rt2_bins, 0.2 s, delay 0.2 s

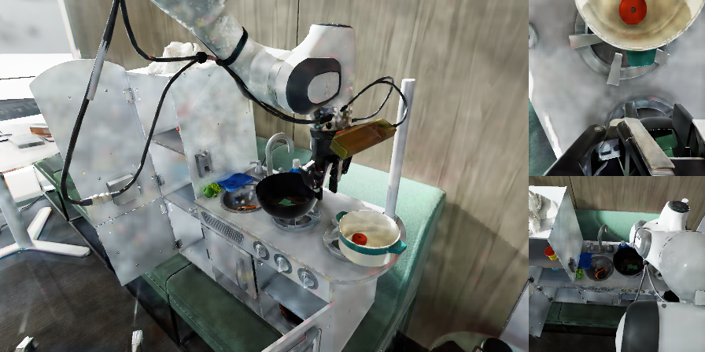R 427 -476 559, 13 -8 -99, -51 85 -14, 43. Camera -162 -318 880, 90 -2 -43, -3 -100 0

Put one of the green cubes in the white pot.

0 142 143 127 122 136 142 136
